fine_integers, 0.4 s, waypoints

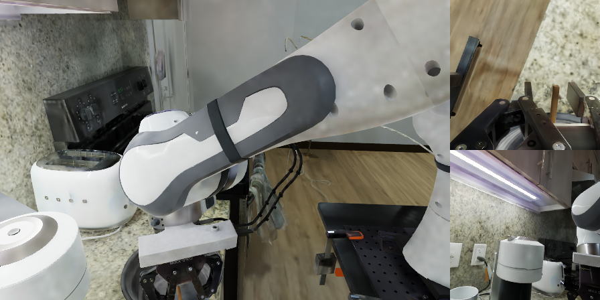R 541 176 36, -12 33 -94, 94 33 0, 44. Camera 462 489 491, 4 -91 -41, -100 -5 0
54132,17623,3573,-16357,-23095,-2948,4378

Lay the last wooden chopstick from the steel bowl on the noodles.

55058,17022,2826,-16592,-23244,-2840,4431
